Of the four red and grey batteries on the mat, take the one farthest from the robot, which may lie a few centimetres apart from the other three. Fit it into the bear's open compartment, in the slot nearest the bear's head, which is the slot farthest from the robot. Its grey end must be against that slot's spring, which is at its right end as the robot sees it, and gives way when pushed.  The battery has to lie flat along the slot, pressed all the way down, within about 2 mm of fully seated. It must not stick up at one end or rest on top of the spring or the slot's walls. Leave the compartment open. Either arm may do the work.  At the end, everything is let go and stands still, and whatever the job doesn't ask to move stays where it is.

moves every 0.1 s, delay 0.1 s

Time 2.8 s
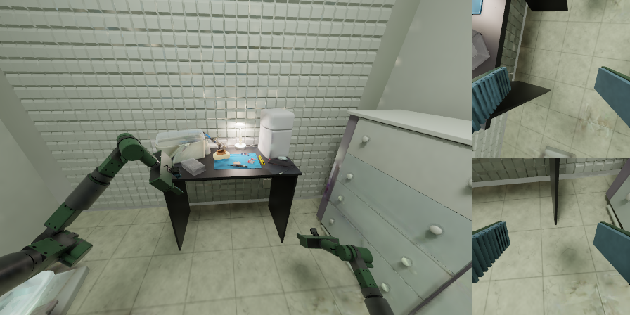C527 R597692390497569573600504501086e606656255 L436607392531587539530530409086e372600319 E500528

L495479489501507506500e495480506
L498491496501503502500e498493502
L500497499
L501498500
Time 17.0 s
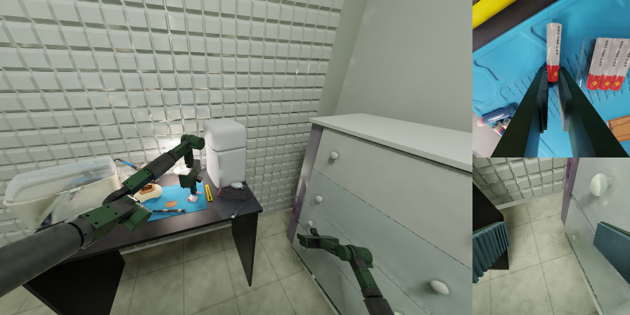C527 R598693391497569573600504501086e607657255 L446634409500600499485499401009e417580335 E500528

L500500500500500500491
L500496500
L500491500501500501491
L499490499502500501491
L499489499503500500491
L499489499504500501491
L498491499504499501491
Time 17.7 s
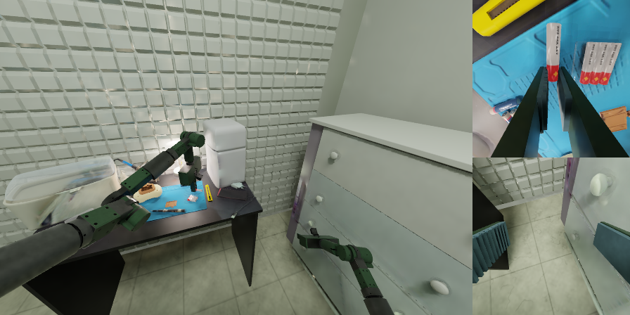C527 R598693391497569573600504501086e607657255 L446629409499600503484503401009e416582334 E500528

L498490499505500501491
L498490498505500501491e499515496
L498490498506500501491e500517495
L498491498507500502491
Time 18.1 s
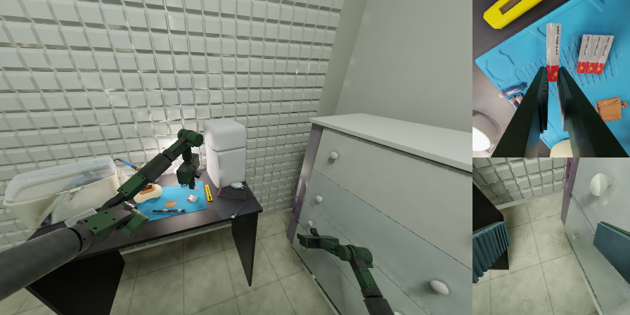C527 R598693391497569573600504501086e607657255 L445624409497599511485510402009e413586333 E500528

L498491497509500502491
L498490497509500502491
L497491497510500502491
L497490496511500503491
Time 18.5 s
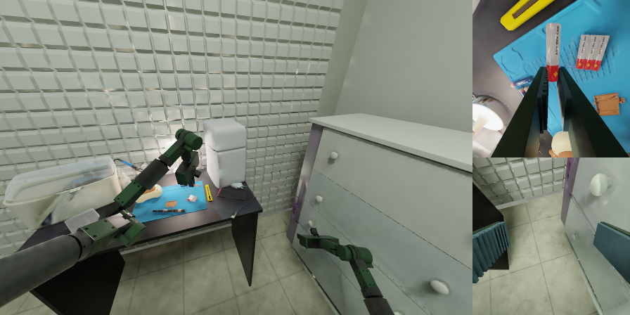C527 R598693391497569573600504501086e607657255 L445620408495597522484521404009e412592332 E500528

L498496497506500502491
hold
hold
hold
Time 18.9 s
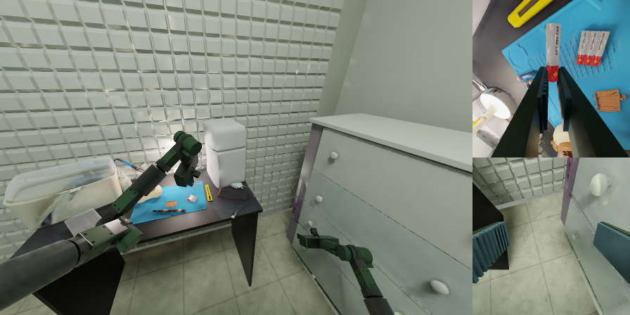C527 R598693391497569573600504501086e607657255 L445617407492595532483530406009e408597330 E500528

hold
L481500502501494502491e492502499
L433501505505480507491e472507496
L386499502510465512491e451512491
L366494493513459515491e441512487
L379488485513464515491e446509485
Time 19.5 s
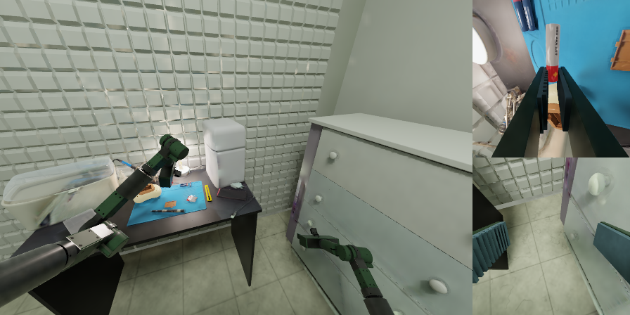C527 R598693391497569573600504501086e607657255 L417617408473590534509537408009e398600328 E500528

L422489486509477510491e464505489
L470496493503492504491e486502495
L495500499
hold
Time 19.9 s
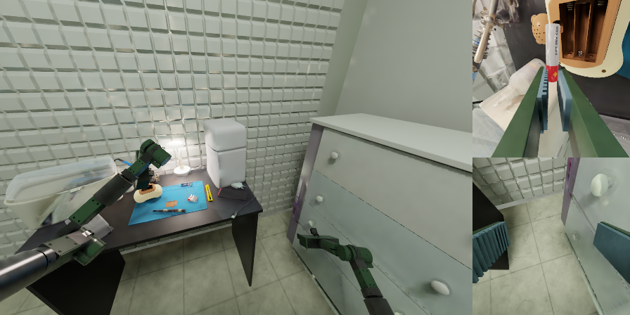C527 R598693391497569573600504501086e607657255 L382613403448580531534552422009e382602323 E500528

hold
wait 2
L500502500497500503491
L500504500494500507491
L500506501494500508491
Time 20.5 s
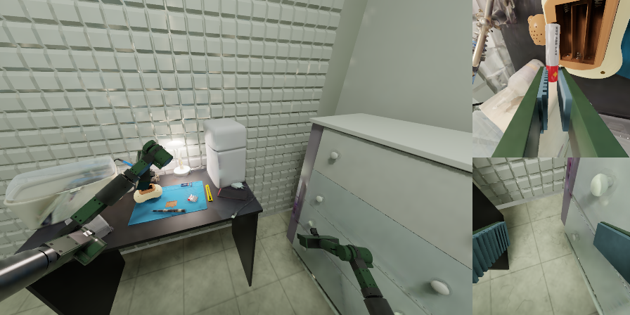C527 R598693391497569573600504501086e607657255 L382614403445579528531551420009e383601324 E500528

L500505501494501508491
L500504501493501510491
L500504502493500511491
L500502501496500506491
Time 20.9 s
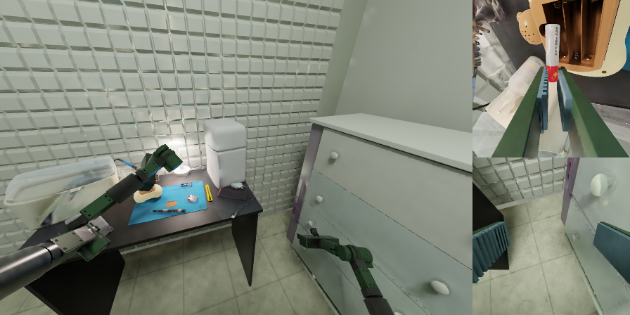C527 R598693391497569573600504501086e607657255 L382616403436574522525546415009e386599326 E500528

L500502501
L500504501499500502491
L500504500
L500503500
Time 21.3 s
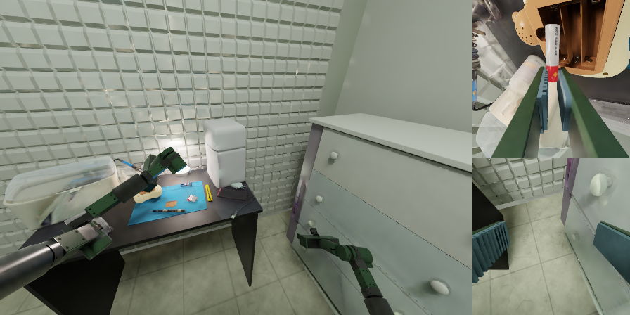C527 R598693391497569573600504501086e607657255 L382618403431570519522544413009e388598327 E500528

L501503501
L502504501
L501505500
L502503501
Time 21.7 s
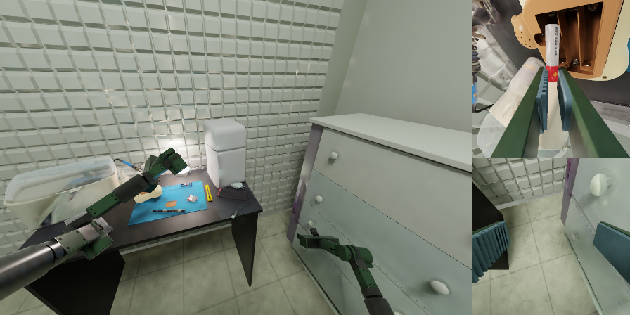C527 R598693391497569573600504501086e607657255 L382619404431570519521544413009e388598327 E500528

L503502502
L503501502
L504501502
L504501502
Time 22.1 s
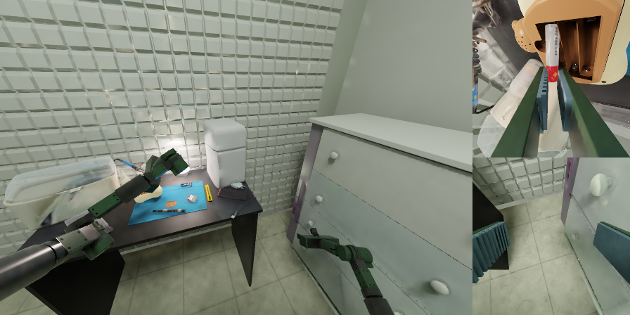C527 R598693391497569573600504501086e607657255 L383619404431570519522545413009e389598327 E500528

L503501501
hold
hold
hold
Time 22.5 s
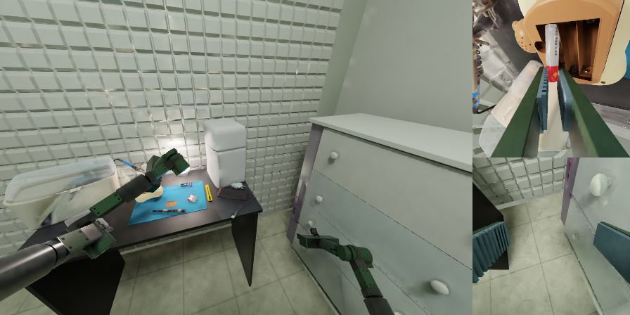C527 R598693391497569573600504501086e607657255 L384619405431570519522545413009e390598328 E500528

hold
L500500500500500500514
L500500500500500500508
hold
hold
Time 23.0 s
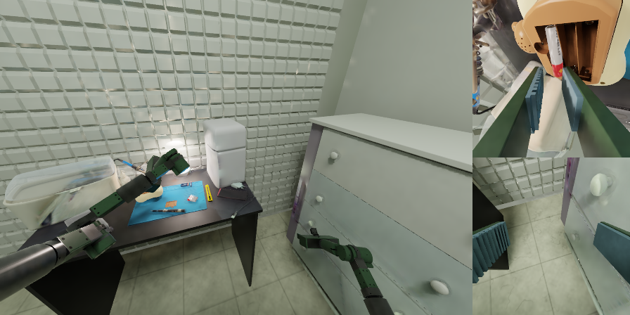C527 R598693391497569573600504501086e607657255 L384619405431570519522545413018e390598328 E500528

hold
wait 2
L498497499
L496494498
L495496497502500498500
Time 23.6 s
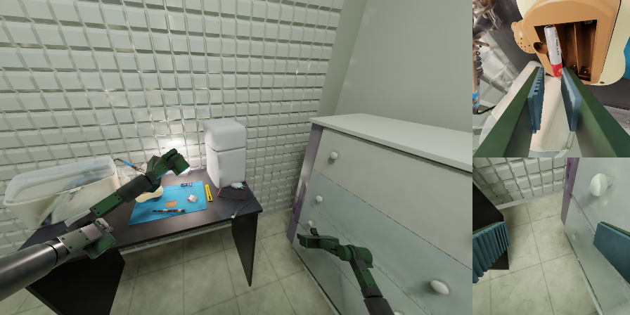C527 R598693391497569573600504501086e607657255 L384619405431570519521544413017e390598327 E500528

L495498497504500496500
L496498498504501496500
L497499498502501497500
L497499498502500497500
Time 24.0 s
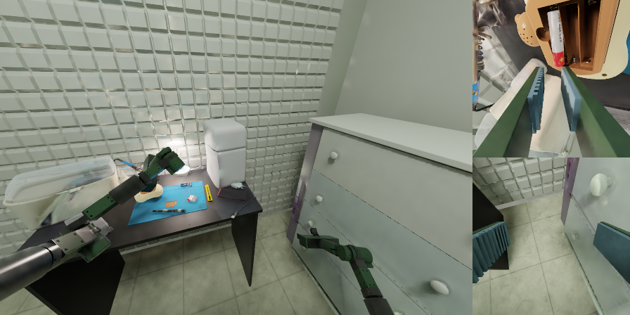C527 R598693391497569573600504501086e607657255 L383617404435572523523547415017e386600326 E500528

L497499498503500497500
L496499498504501497500
L496499498504501497500
L497502498506501494500
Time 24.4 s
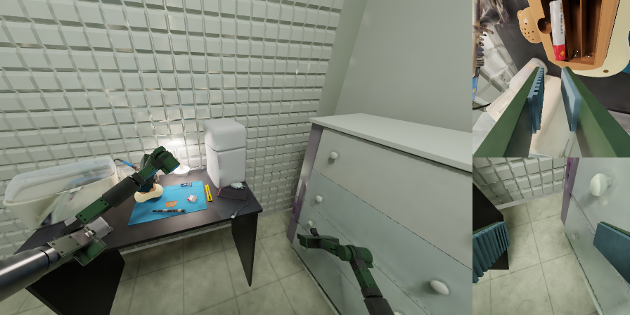C527 R598693391497569573600504501086e607657255 L382617403439574527524550417017e383602324 E500528

L497504498509501490500
L497503498506500493500
L499503499503500497500
L501504501502500498500
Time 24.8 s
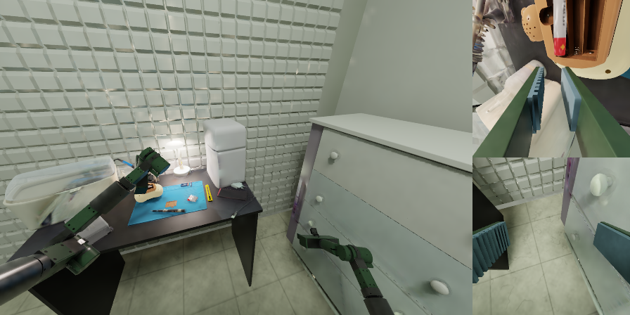C527 R598693391497569573600504501086e607657255 L380617402446577535529555422017e378606320 E500528

L501504501
hold
hold
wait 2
L501502501502500500482
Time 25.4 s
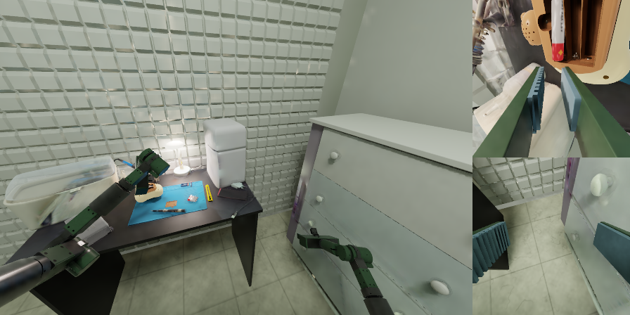C527 R598693391497569573600504501086e607657255 L381618402448577536529556423017e378607319 E500528

L501503502502500501482
L501505501
L501505501
L501505500
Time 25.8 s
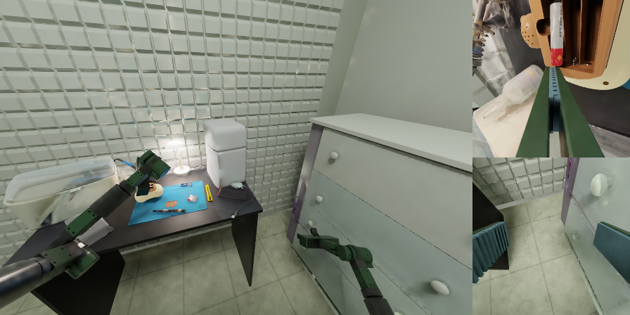C527 R598693391497569573600504501086e607657255 L381620403447576537529558424000e378608319 E500528

L501505500
L501504501499500501500
L501502500498500503500
L502501500494500509500
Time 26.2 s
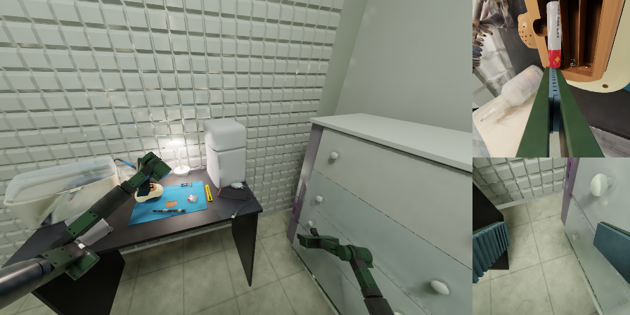C527 R598693391497569573600504501086e607657255 L381620403445575537528558424000e379608319 E500528

L502500501491500514500
L503499502490500515500
L503499502490500515500
L504499501490500514500
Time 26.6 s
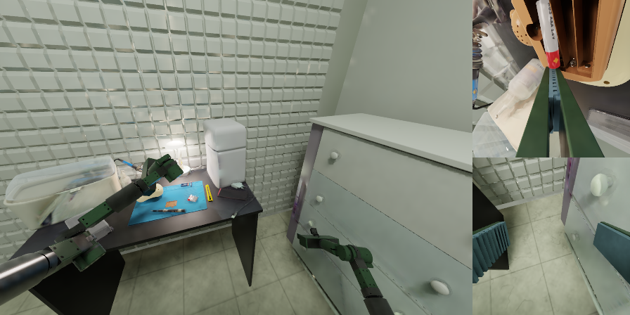C527 R598693391497569573600504501086e607657255 L381620404431567527518552417000e384603324 E500528

L504500501490500514500
L504500502491501513500
L503500502492501512500
L502501500494500509500
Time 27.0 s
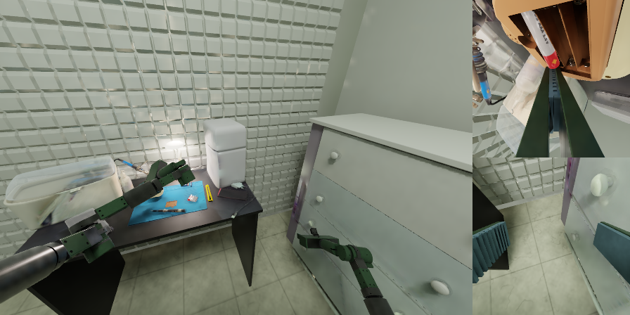C527 R598693391497569573600504501086e607657255 L382620404418554518508542410000e392599327 E500528

L500500499496500506500
L499499499497500503500e509508498
L498499498498500502500e508511496
L498498497500500499500
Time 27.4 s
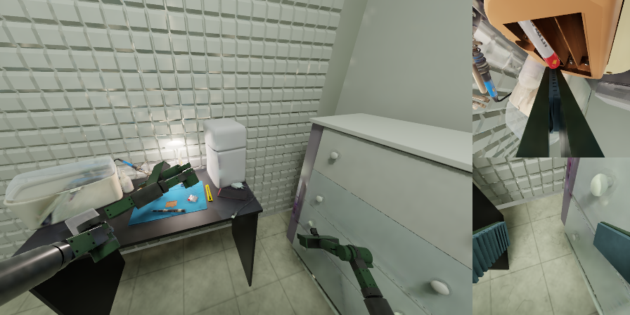C527 R598693391497569573600504501086e607657255 L382619404414548516504538407000e395599328 E500528

L497495498502500497500
L498493499505500493500
L498492499507500490500
L501494501508500488500
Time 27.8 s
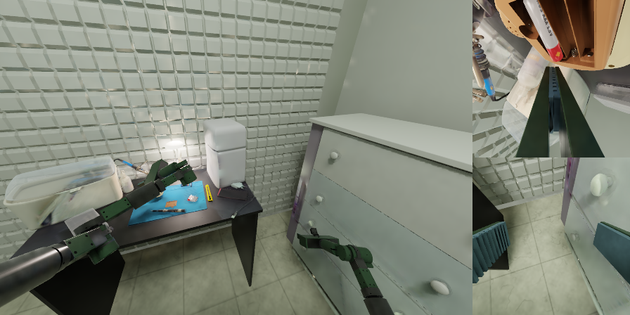C527 R598693391497569573600504501086e607657255 L382617403418554518507541409000e393601327 E500528

L504496503508501487500
L506500504508501487500
L506503504509500487500e500514493
L505507504508500489500e500516492
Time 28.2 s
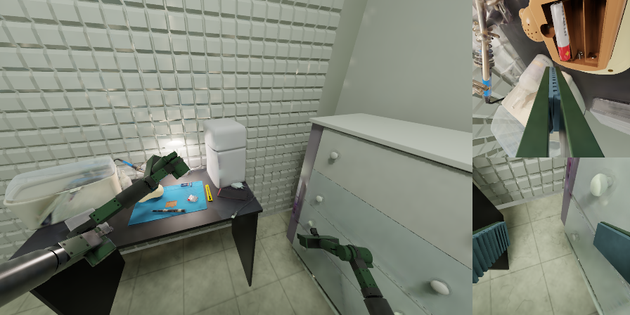C527 R598693391497569573600504501086e607657255 L384616405430566526516551415000e390603325 E500528

L503510502507500491500
L502506501504501495500
L500505500
L501507500
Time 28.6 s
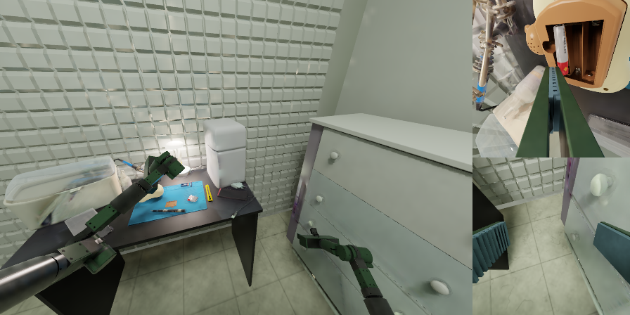C527 R598693391497569573600504501086e607657255 L385619406437570533521556420000e390608322 E500528

L501505500
L500504500
L500506500
L500505500
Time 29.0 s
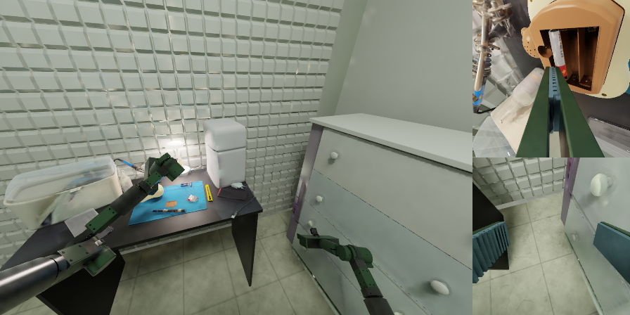C527 R598693391497569573600504501086e607657255 L385621406437570533521556420000e390609322 E500528

hold
L500502500
L500498500
L500492500
L501489500
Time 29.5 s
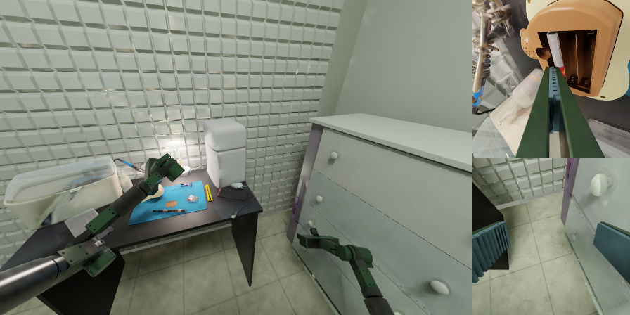C527 R598693391497569573600504501086e607657255 L385621406437571533521556420000e390609322 E500528

L501488499501500498500
L500492499
L499498500
hold
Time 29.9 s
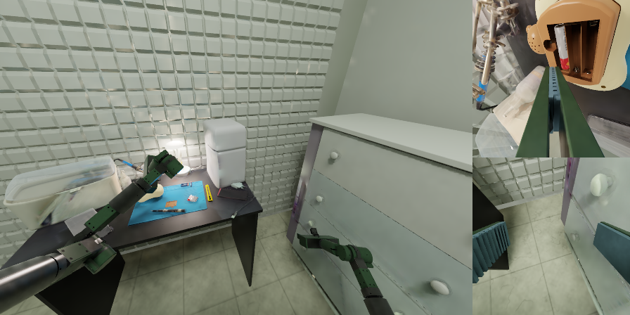C527 R598693391497569573600504501086e607657255 L386618405439571534522556420000e390608323 E500528

hold
L502495500500500500540
L504490500500500501540
L505488500500500500540
L505488499500500500536
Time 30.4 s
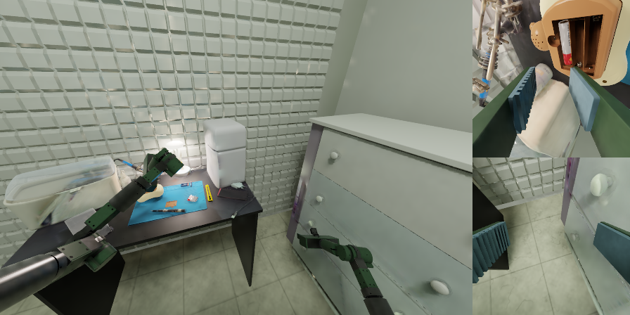C527 R598693391497569573600504501086e607657255 L386615405438571533522556420042e390606323 E500528

L505488500500500500519
L505488500
L505488500
L504488500
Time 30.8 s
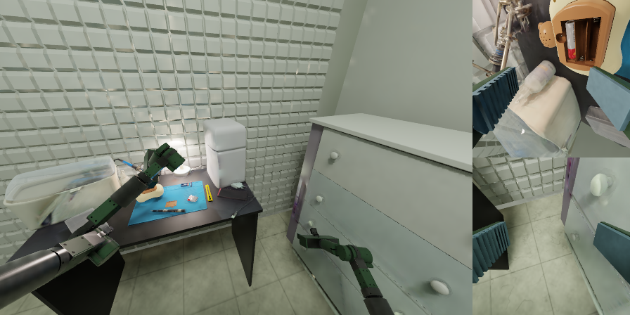C527 R598693391497569573600504501086e607657255 L388610405438571533522556420070e392604325 E500528

L502493500
hold
hold
hold
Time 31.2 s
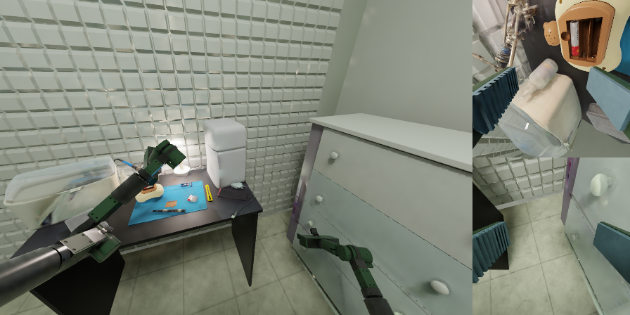C527 R598693391497569573600504501086e607657255 L389607405438571533522556420070e392602326 E500528

hold
hold
hold
hold
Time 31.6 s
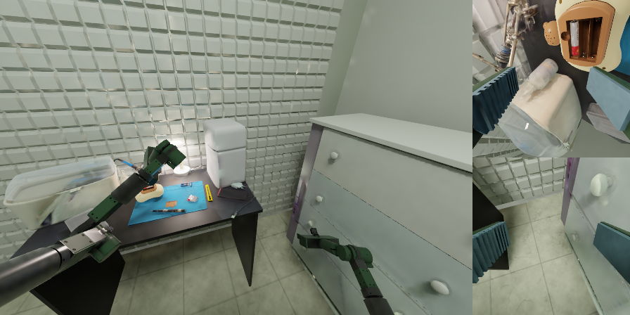C527 R598693391497569573600504501086e607657255 L389607405438571533522556420070e392602326 E500528

hold
hold
hold
hold
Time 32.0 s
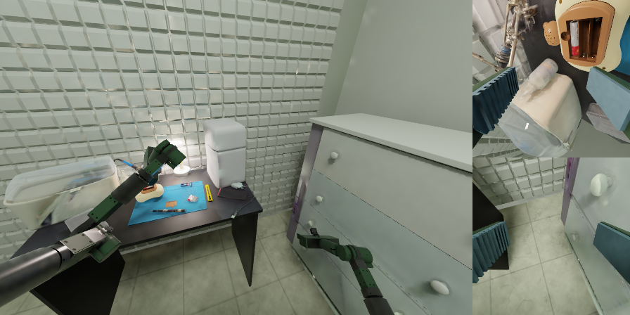C527 R598693391497569573600504501086e607657255 L389607405438571533522556420070e392602326 E500528

hold
hold
hold
hold
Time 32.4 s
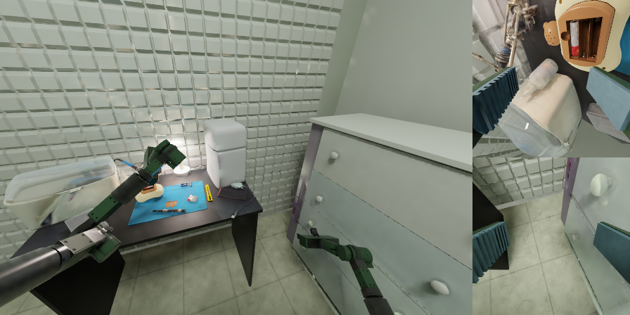C527 R598693391497569573600504501086e607657255 L389607405438571533522556420070e392602326 E500528

done
